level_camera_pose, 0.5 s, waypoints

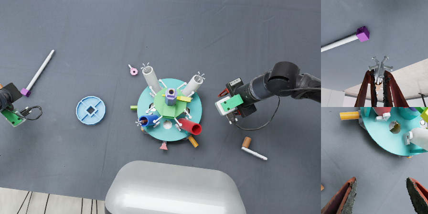R 205 861 245, -40 92 -2, -45 -18 88, 53. L -489 882 275, -28 89 37, -80 0 -60, 8. Camera 1027, 0 96 26, 100 0 0
R551715311460592498455482588053 L378721319472589537420500440008

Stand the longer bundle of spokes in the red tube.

R552717317464593495455487588054 L378720319472589536420499440000
